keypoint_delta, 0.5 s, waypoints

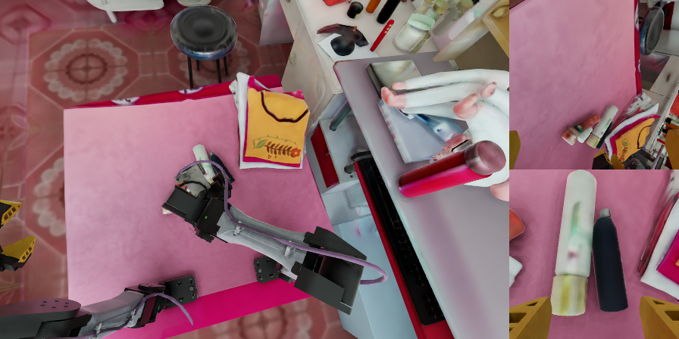R -54 682 187, -1 71 70, 80 -42 43, 56. L -449 572 49, 22 65 73, 11 -75 65, 93. Camera 776, 10 94 32, 99 -11 0

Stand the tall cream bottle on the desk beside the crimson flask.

R469491536524533437529557426 L500500500500500500500500500
